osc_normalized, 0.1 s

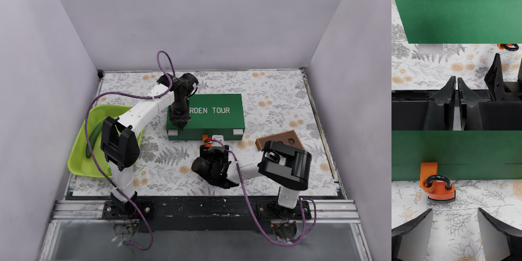R 244 -40 50, 94 -3 -33, -2 -100 2, 60. L 296 95 164, 17 0 -99, 1 -100 0, 4. Camera -209 11 972, 51 3 -86, 1 -100 -3

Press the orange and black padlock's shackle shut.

[0.000, 0.000, 0.000, 0.000, 0.000, 0.000, -0.28, 0.000, 0.000, 0.000, 0.000, 0.000, 0.000, 0.92]
